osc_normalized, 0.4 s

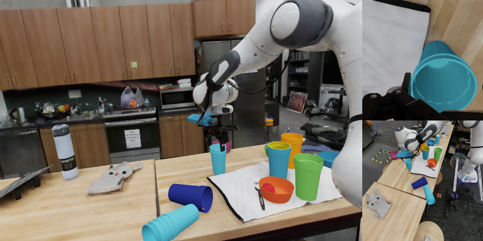R 624 77 123, -3 -3 -100, 97 26 -4, 88. Camera -207 435 493, 94 -23 -24, -26 -96 -9

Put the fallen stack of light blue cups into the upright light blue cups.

[-0.012, 0.018, 0.125, -0.003, 0.001, 0.004, -1.00]
